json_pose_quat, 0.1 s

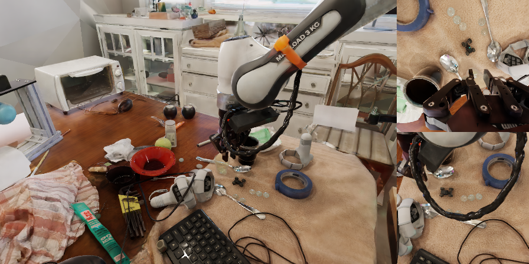R 582 -3 99, -2 1 -100, 49 87 0, 26. Camera 362 541 538, 45 -73 -52, -85 -52 0
{"arm": {"position": [0.582, -0.003, 0.099], "rotation": [0.012, -0.255, -0.967, -0.004], "gripper": 0.026}}

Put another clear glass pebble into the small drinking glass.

{"arm": {"position": [0.525, 0.007, 0.095], "rotation": [0.002, -0.139, -0.990, -0.001]}}
